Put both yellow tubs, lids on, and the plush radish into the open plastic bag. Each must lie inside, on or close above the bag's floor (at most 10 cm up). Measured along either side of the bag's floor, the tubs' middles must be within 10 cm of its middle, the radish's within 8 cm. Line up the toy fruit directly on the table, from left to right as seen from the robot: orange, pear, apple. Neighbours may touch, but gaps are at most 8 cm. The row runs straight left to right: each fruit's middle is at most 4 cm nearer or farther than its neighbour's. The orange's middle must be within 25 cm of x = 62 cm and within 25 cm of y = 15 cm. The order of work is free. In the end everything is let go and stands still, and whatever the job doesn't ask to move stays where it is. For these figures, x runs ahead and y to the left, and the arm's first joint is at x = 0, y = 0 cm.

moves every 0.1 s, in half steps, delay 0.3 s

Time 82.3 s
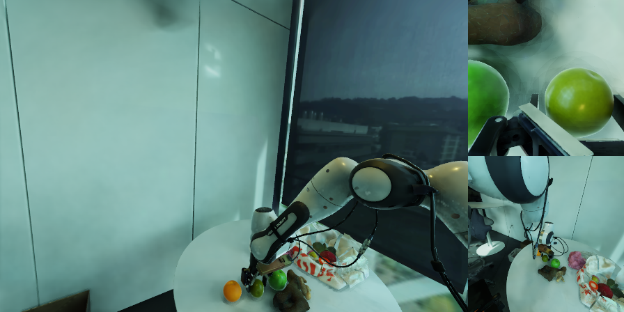C508 R534666426500600500410500456077e591525356

R503500496
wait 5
R500476500
R500452500
R500408500
R503370496
R510344481
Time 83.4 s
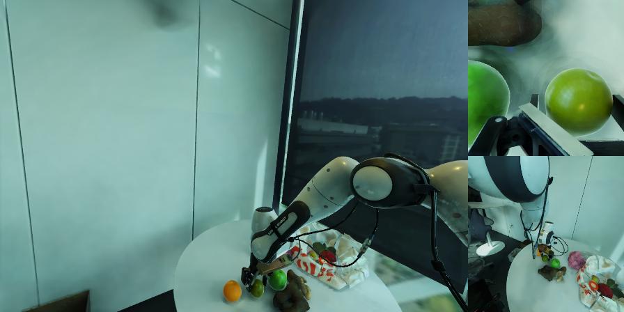C508 R534664426499600500410500456077e593523354

R516334466
R523360442
R528390423
R527428424
R524454432
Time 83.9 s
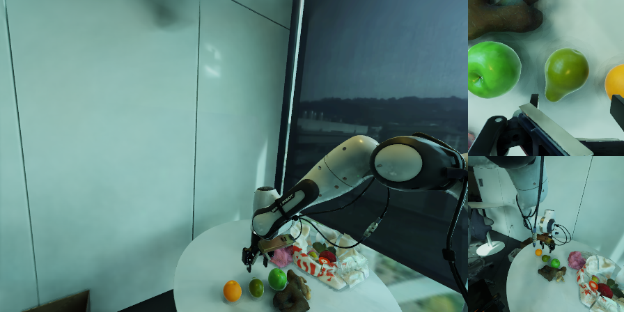C508 R534639426500600502410501456077e597511347

R518476454
R511490474
R504496486
R497498495
R495498498
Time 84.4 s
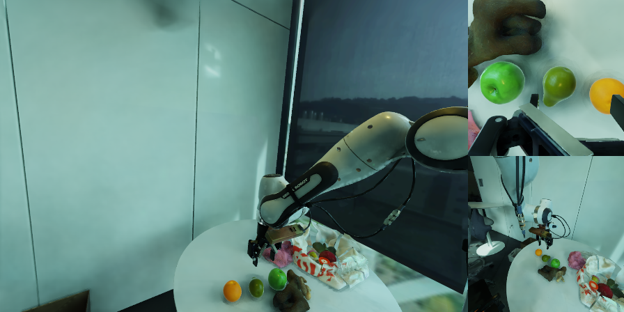C508 R538629416501600502411501455077e602500338

R493498499
R493498499
R494498501
R496498502
R497498504
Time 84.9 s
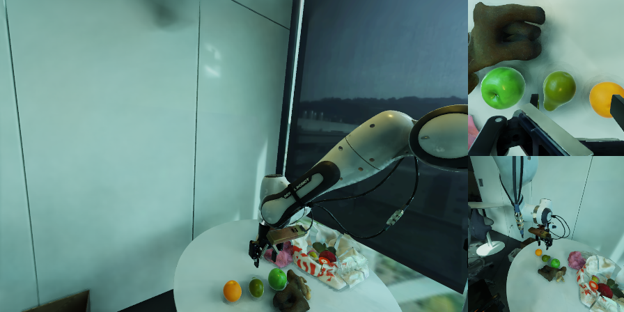C508 R539629415500600500410500456077e602499337

R497498504
R499498503
hold
hold
hold
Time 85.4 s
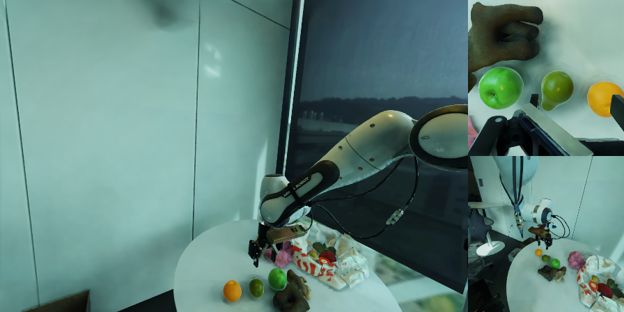C508 R538628415500600500410500456077e602499337

hold
hold
hold
hold
hold
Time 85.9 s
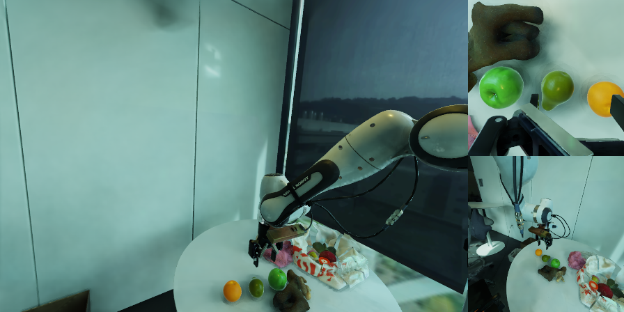C508 R538628415500600500410500456077e602499337

hold
hold
hold
hold
hold
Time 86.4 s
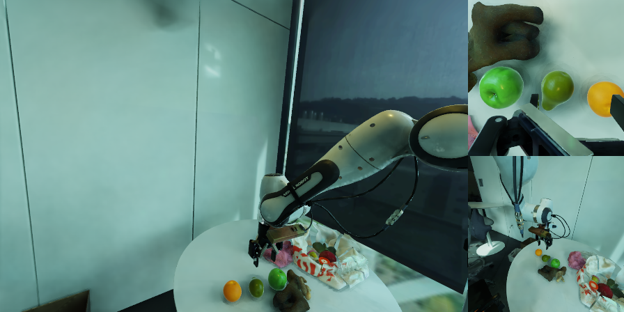C508 R538628415500600500410500456077e602499337

hold
hold
hold
hold
hold
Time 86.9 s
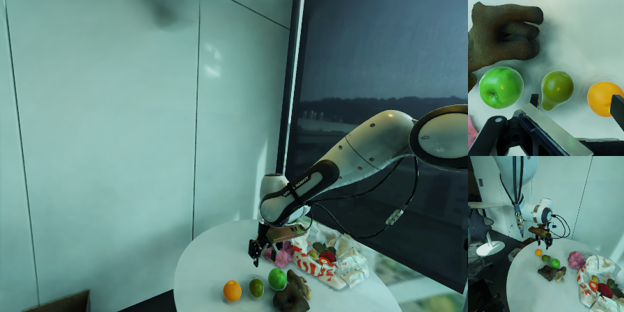C508 R538628415500600500410500456077e602499337

done
